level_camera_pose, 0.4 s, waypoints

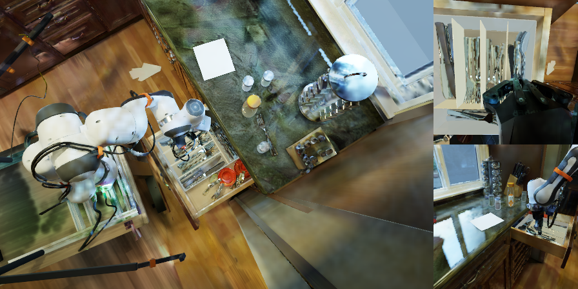R -154 1342 196, -22 97 -13, -56 -2 83, 6. Camera 1247, 0 99 10, 100 0 0
R461836299478597487444498583006

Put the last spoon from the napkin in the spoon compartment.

R461837298479597487446500584020
